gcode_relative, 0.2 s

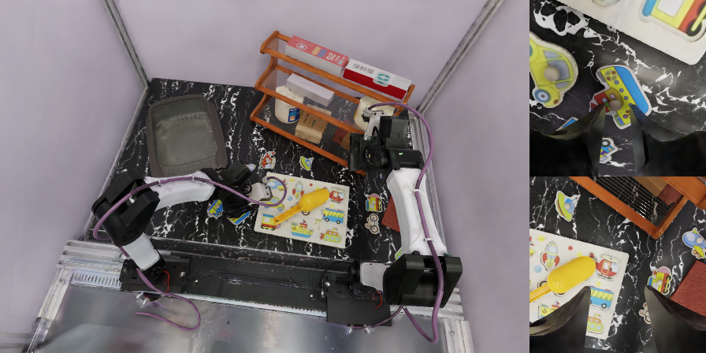R 320 -289 213, 63 11 -77, 15 -99 -2, 53. L 216 74 26, 10 -36 -93, -96 -29 1, 27. Camera -165 -34 975, 48 3 -88, 6 -100 1

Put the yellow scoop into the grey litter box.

T1 G91 G1 X0.0 Y0.0 Z0.0 A0.0 B0.0 C0.0 S52.0
T2 G91 G1 X0.6 Y-0.5 Z6.3 A0.0 B0.0 C0.5 S27.0
